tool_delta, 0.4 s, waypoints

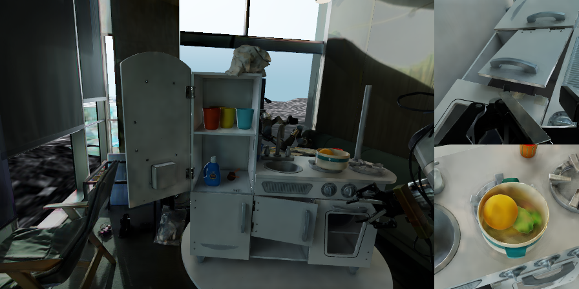R 459 378 708, -65 56 51, -40 -83 40, 60. Camera 318, 1 23 97, 100 -3 0

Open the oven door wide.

R401466495474470533484
